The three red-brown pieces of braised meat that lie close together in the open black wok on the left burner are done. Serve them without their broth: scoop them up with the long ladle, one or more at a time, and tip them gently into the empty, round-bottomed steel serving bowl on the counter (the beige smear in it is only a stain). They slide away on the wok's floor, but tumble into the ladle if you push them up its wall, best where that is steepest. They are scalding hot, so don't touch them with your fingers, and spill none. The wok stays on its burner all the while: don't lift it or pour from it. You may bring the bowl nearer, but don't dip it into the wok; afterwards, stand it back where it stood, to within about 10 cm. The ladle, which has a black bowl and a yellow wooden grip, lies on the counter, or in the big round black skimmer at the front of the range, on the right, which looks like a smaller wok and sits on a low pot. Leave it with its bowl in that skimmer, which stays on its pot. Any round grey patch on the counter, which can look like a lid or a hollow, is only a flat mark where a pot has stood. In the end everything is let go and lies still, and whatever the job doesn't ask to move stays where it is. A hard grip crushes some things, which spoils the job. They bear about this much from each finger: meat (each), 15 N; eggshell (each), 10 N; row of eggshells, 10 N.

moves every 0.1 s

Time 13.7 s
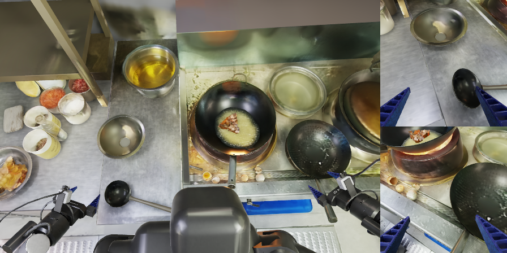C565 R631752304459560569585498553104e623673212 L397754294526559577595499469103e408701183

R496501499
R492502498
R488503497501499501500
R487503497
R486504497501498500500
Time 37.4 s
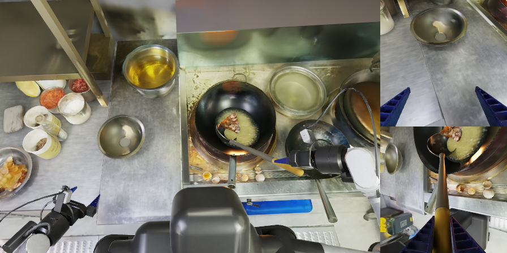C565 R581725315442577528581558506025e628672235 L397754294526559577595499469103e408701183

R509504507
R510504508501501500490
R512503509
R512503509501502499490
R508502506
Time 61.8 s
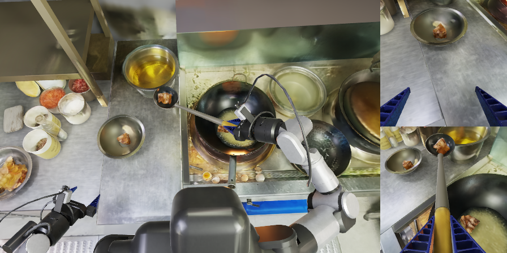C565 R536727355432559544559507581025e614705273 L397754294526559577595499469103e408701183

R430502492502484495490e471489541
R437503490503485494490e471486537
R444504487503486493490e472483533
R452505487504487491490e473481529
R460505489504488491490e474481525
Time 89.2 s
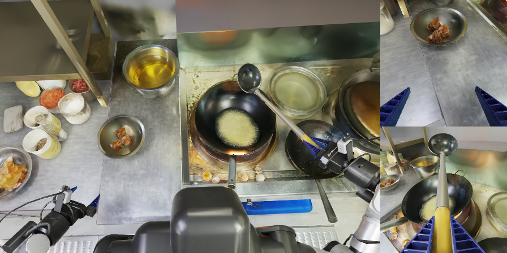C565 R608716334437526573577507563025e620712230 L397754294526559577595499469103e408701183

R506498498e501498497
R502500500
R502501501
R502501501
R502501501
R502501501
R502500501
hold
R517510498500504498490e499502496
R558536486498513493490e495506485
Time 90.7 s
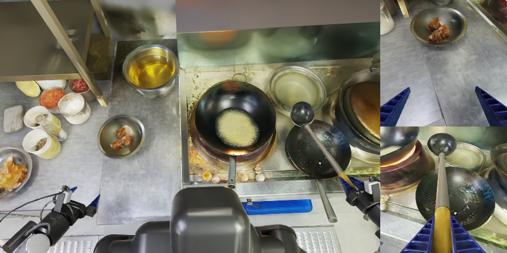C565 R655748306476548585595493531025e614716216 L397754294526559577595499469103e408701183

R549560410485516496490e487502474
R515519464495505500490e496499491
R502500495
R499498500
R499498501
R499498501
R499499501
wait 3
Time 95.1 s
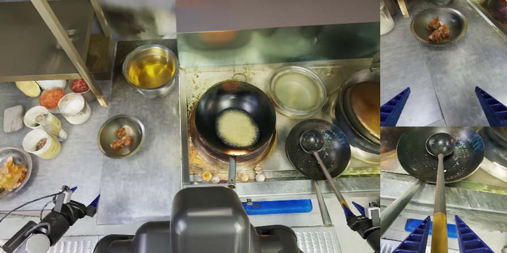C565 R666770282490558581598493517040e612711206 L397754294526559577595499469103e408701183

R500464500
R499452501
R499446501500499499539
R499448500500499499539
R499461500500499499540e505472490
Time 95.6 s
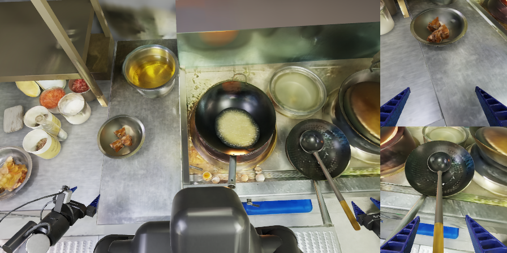C565 R666746283490558581598493517079e613701200 L397754294526559577595499469103e408701183

R499473500500499500530e504476493
R499490498499499500518
R499496499500499500507
hold
hold
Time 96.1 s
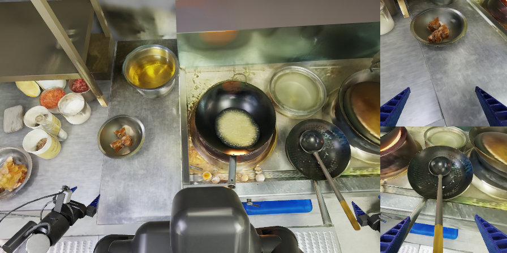C565 R666742283489558581598492518102e614696199 L397754294526559577595499469103e408701183

hold
hold
hold
hold
hold
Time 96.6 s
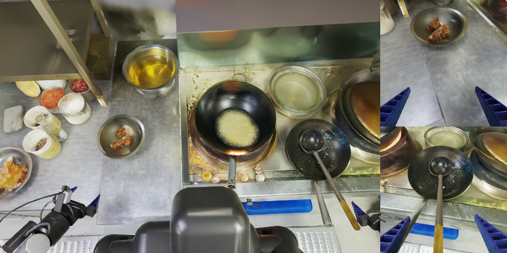C565 R666742283489558581598493518102e614696199 L397754294526559577595499469103e408701183

hold
hold
hold
hold
hold
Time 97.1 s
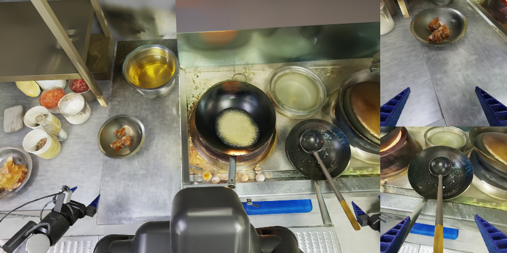C565 R666742283489558581598493518102e614696199 L397754294526559577595499469103e408701183

done
